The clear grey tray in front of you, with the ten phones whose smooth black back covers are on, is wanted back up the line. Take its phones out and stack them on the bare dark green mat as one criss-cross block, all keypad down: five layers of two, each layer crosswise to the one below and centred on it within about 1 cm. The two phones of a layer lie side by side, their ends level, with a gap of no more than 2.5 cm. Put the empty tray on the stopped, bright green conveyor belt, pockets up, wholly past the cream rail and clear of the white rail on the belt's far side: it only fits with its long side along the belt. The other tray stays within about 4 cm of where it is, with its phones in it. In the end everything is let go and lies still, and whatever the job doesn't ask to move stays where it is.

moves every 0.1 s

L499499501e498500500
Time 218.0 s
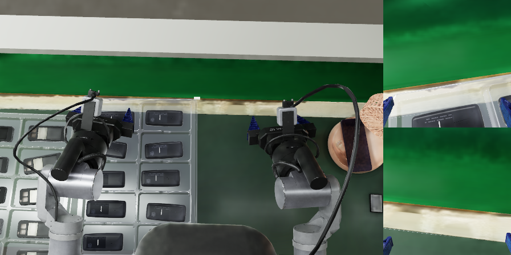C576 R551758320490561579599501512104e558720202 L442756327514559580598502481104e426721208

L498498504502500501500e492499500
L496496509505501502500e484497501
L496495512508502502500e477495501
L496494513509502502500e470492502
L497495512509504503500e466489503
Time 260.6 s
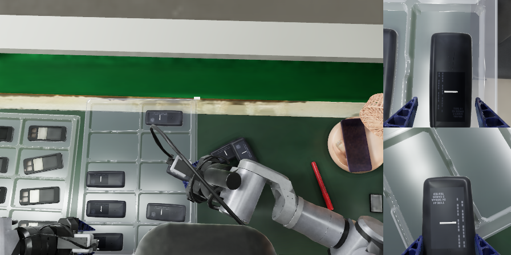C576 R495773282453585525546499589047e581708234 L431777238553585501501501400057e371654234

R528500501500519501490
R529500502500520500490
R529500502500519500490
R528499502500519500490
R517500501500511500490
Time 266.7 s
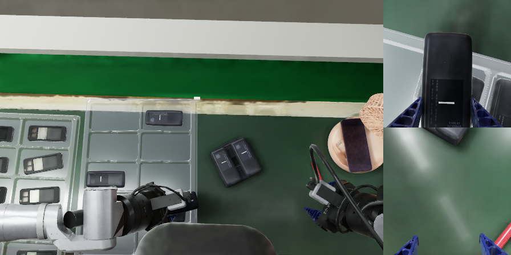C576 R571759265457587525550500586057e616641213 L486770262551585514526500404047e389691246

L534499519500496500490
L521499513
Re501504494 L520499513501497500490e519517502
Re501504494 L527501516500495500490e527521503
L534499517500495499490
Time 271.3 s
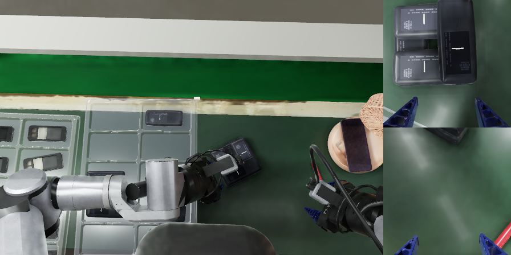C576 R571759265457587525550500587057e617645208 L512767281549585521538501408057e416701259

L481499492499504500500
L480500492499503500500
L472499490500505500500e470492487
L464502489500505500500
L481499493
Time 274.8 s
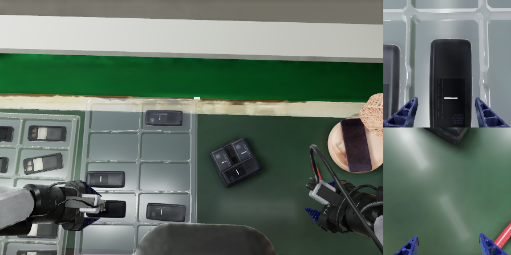C576 R571759265457587525550500587057e617645208 L434777260553585499497500400057e372661235

L495501498
L497500499
hold
hold
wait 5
L503506500
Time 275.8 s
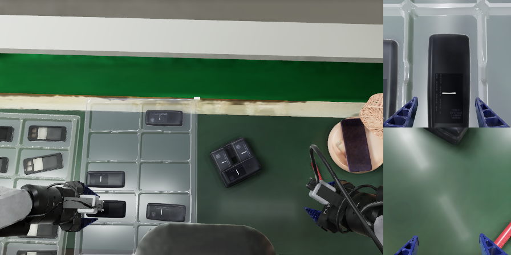C576 R571759265457587525550500587057e617645208 L433777260553585499498500400057e372661235

L505511499
L506513499
L503513500
L501509500
L500505499
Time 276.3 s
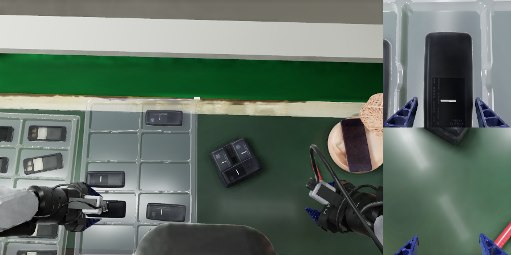C576 R572759265457587525550500587057e617645208 L434783260553585499497500400057e373665236

L501503500500500500479
L502502500500500500479
L502501500500500500489
L502501500501501499490
L503489500501501499490
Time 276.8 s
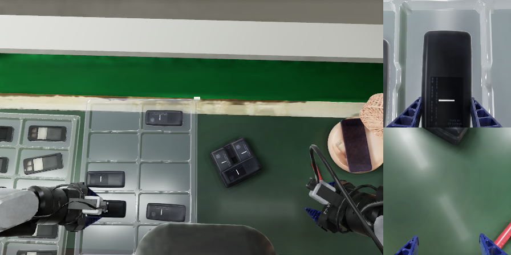C576 R572759265457587525550500587057e617645208 L434783260553585498497500400047e373665236

L503477500500500500490
L516466506500498500490
L529462510500497499490
L537475513501497498490
L535492514501496499490
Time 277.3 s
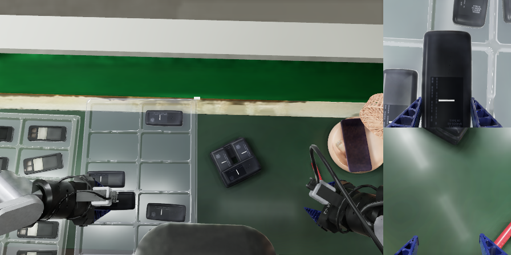C576 R572759265457587525550500587057e617645208 L444770265552585502504500400047e373658238

L537498513500496499490
L526498509
L526498510501498499490
L530499513500495500490
L538497514500496498490
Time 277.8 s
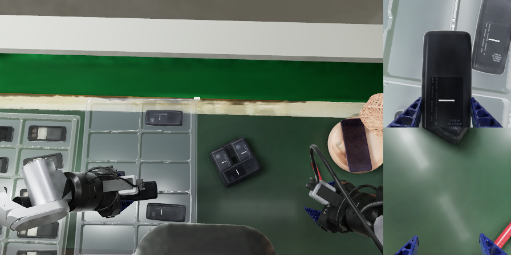C576 R572759265457587525550500587057e617645208 L458770271552585506512500401047e377667244

L525498509
L524499510501497499490
L529500515501495500490
L537498514500495499490
L524498510500497500490
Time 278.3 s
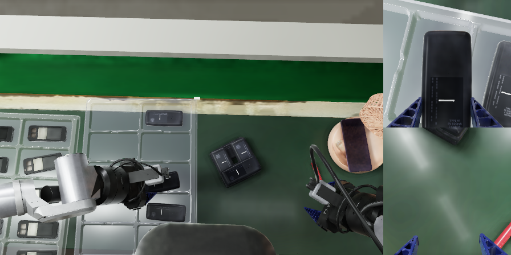C576 R572759265457587525550500587057e617645208 L472770276552585510520500402047e383679249

L524498512501497499490
L529499515501495500490
L536498516501495499490
L524498511e517519506
L523498511500497500490e518518506
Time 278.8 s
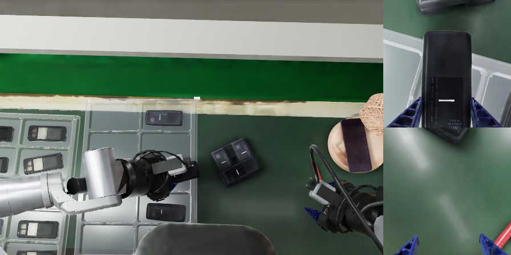C576 R572759265457587525550500587057e617645208 L485770282550585514527500404047e393688254

L529500514500495500490
L536498516501495499490
L523499511500497499490
L524498511500497499490
L529499515501495500490
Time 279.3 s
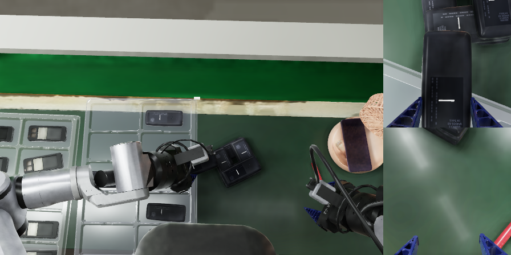C576 R572759265457587525550500587057e617645208 L499770288549585518535500406047e405695258

L534497515501496499490
L523498511500497500490
L519498510500497500490
L519499510501497500490
L518498509e517507501
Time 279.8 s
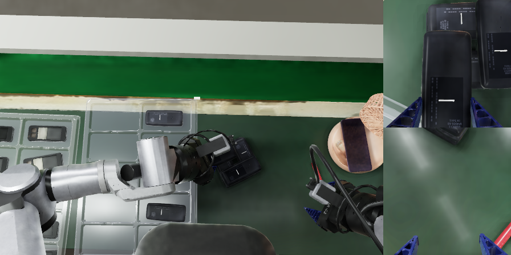C576 R572759265457587525550500587057e617645208 L511770293548585521540500409047e416699262

L514498506500498499490
L511499505
L509500504
L509499504501499500490
L509498503
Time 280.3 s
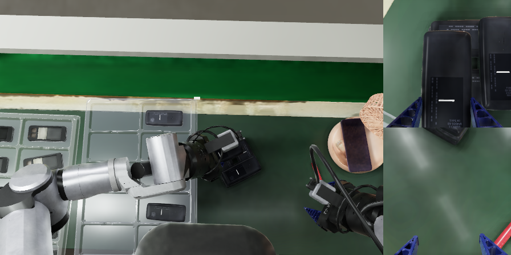C576 R572759265457587525550500587057e617645208 L515770295548585523543500410047e422701262

L509498503
L508499503500499500490
L506499502
L504498501
L502498501
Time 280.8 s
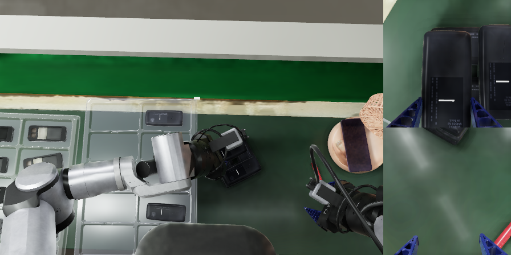C576 R572759265457587525550500587057e617645208 L517770296547585523544500410047e424701263

L502498500
L502498500
L502498501
L502498500
L502499500
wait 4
L503506505
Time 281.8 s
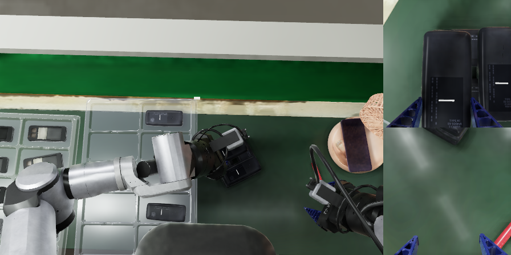C576 R572759265457587525550500587057e617645208 L518770296548585523544500410047e425701263

L506513509
L505516507
L504515503
L502512501
L499510500
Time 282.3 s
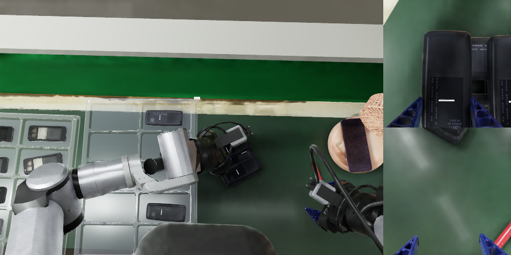C576 R572759265457587525550500587057e617645208 L521776299548585524544500410047e428702263

Re500505494 L498507499500499500514
Re500505493 L499504498500499500511
L500491498499500500507
L500478498
R493501498501498501500 L487478508500504501500
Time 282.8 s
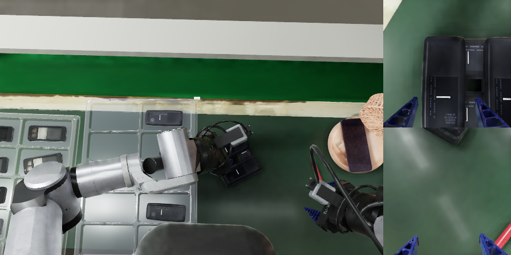C576 R571759265457586525550500587057e617647207 L520771299548585522543500410057e427701264

R486503496501497501500 L474485513499507502500
R484504494500497501500 L469489517499506503500
R477504493501496502500 L472493516500507503500
R471505491501496503500 L469498516500508503500
R468506490501495503500 L465501518499507503500
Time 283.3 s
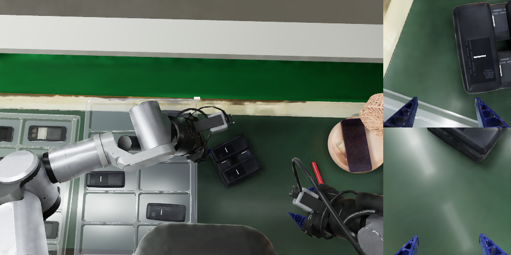C576 R560761262453585524544499590057e617654204 L505768306546588514529500404057e418693268

R479504494501496502500 L477500514499504502500
R478503494500497502500 L477502514500504503500
R473505492501495502500 L471503514499507503500
R466506491501494503500 L464504519499507504500
R478504494501497502500 L476503513500504502500
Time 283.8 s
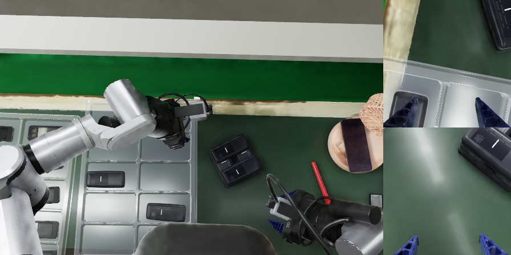C576 R547764258448583521536500593057e615665202 L492768313544590508517500401057e414688270

R478503495501497503500 L476507512500504502500
R473506492501496502500 L472511513499507503500
R468506491501495503500 L465512517499506504500
R478503494500496502500 L477507512499503503500
R479504494500496502500 L478509511499504503500
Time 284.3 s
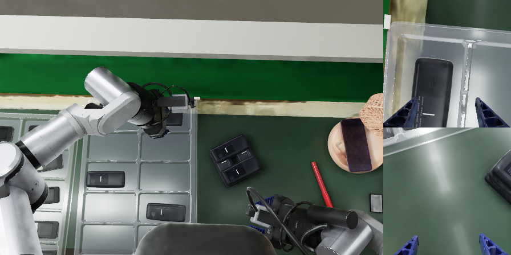C576 R534767254443580517529500596057e612676200 L480773320540592502505500400057e414687271

R472506493501496502500 L474513512500507502500
R468507491501495503500e485530493 L467515515500506503500
R478503495501497502500 L479510509499503502500
R480505495500497501500 L492503504
R472506492500495502500
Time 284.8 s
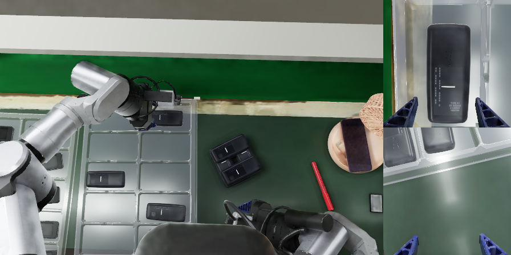C576 R520769250438578513521500598057e606688199 L471777325538593500498501400057e417687272

R467507491501495503500
R467507491501495503500
R467507490500495503500
R467507491500495503500
R467508491500495503500
